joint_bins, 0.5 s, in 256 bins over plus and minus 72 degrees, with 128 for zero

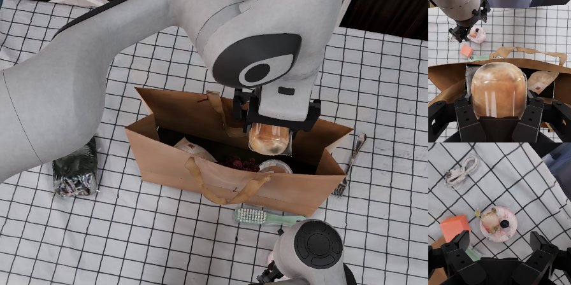R joints 19 -8 -1 -171 0 162 105, 305 -150 79, 0 0 -100, -75 66 0, 85. L joints -150 -44 97 -91 33 87 79, 491 -64 328, -24 1 -97, -1 100 2, 60. Camera 207 -17 1111, 30 5 -95, 17 -99 0

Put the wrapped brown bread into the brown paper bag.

128 128 128 128 128 128 128 255 125 127 128 129 128 128 124 179
